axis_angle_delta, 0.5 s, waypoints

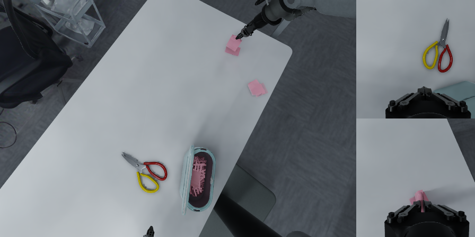R 546 -609 84, 33 3 -94, -11 -99 -7, 8. L 357 163 178, 15 -23 -96, 31 -91 27, 0. Camera 436 -37 762, 12 -18 -98, -77 -63 2

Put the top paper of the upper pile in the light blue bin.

right position: 0.1 0.4 0.1; rotation: -0.11 -0.03 0.99 0.1; gripper: 0.0
left position: -0.1 0.1 -0.1; rotation: 0.66 0.73 -0.20 0.1
